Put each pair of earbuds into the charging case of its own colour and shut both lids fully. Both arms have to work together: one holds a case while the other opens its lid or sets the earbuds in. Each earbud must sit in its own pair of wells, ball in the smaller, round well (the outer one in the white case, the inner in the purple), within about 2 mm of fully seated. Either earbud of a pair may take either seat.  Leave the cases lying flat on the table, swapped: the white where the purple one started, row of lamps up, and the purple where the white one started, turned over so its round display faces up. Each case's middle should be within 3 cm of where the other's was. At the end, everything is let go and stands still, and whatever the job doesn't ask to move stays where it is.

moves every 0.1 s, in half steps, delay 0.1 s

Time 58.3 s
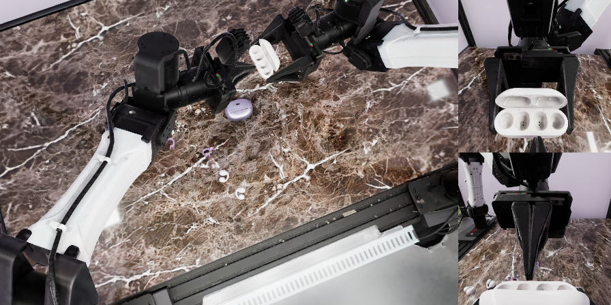C579 R515637316409504458458500591069 L510644312586528543546494411000

L460470486514502497500
L460464488515502495500
L458466487517502496500
L462464487515502495500
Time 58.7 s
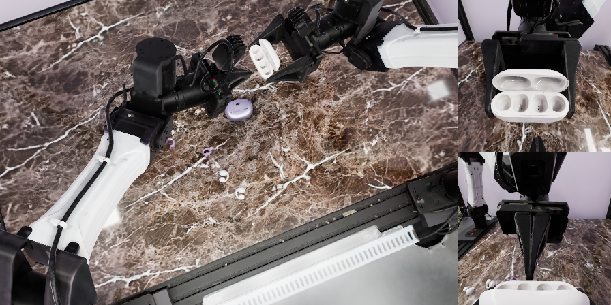C579 R515637316409504458458500591069 L508648311586529542546493411000

L466458488517502496500
L470452490517502496500
L471450491517502496500
L471452491515502495500
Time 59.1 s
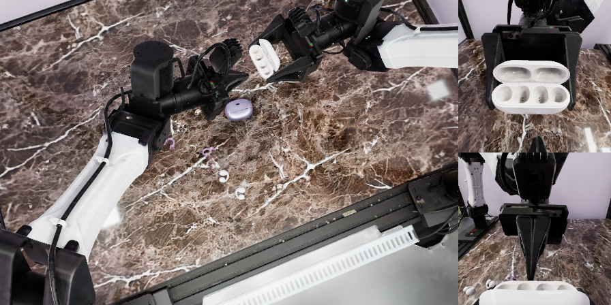C579 R515637316409504458458500591069 L507649311586529542546493411000

L471452491515500495500
L473456493514500497500
L484464496512500498500
L497482497507502499500
